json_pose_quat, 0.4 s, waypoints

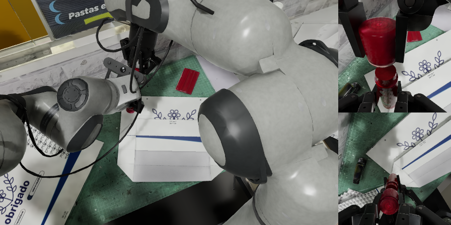R 522 -135 248, -22 33 -92, -90 -43 6, 30. L 502 -106 155, 31 -42 -86, -82 -58 -1, 30. Camera 19 -14 1019, 41 -18 -89, -41 -91 0
{"right": {"position": [0.522, -0.135, 0.248], "rotation": [0.080, -0.824, 0.530, 0.184], "gripper": 0.030}, "left": {"position": [0.502, -0.106, 0.155], "rotation": [0.120, 0.855, -0.444, 0.241], "gripper": 0.030}}

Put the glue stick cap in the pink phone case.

{"right": {"position": [0.456, -0.197, 0.217], "rotation": [0.071, -0.906, 0.384, 0.164], "gripper": 0.000}, "left": {"position": [0.528, -0.129, 0.144], "rotation": [0.151, 0.832, -0.459, 0.273], "gripper": 0.000}}
